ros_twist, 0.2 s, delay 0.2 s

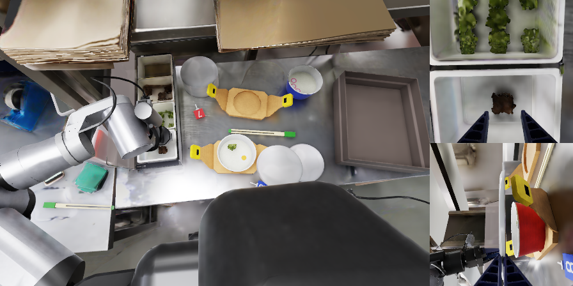R 176 -230 153, 88 48 -5, -4 -2 -100, 4. L 374 200 147, 24 0 -97, 0 -100 0, 34. Camera 136 33 819, 30 -3 -95, -11 -99 0

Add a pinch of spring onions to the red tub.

right_twist: {linear: {x: 0.000, y: 0.000, z: 0.000}, angular: {x: 0.00, y: 0.00, z: 0.00}}
right_gripper: {position: 0.000}
left_twist: {linear: {x: 0.122, y: -0.009, z: -0.018}, angular: {x: -0.01, y: -0.42, z: -0.02}}
left_gripper: {position: 0.035}
